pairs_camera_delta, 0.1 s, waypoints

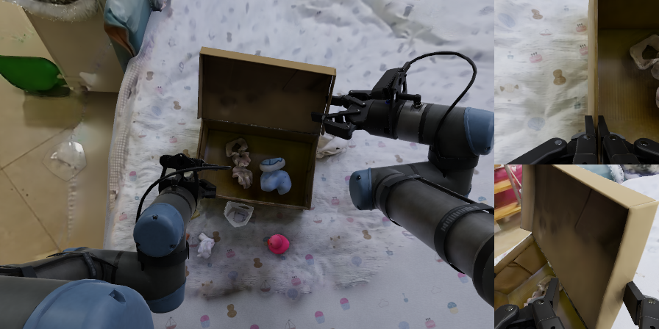R 163 -122 822, -77 -23 60, 58 -64 51, 59. L -127 35 900, 5 -24 97, 99 12 -2, 5. Camera 921, 0 -47 -88

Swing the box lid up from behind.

R: position x=-2 y=+13 z=-9 rotation rx=+5.3 ry=+1.7 rz=-3.6 grip=+1 | L: position x=+0 y=+0 z=+1 rotation rx=+0.3 ry=-0.3 rz=+0.6 grip=-5
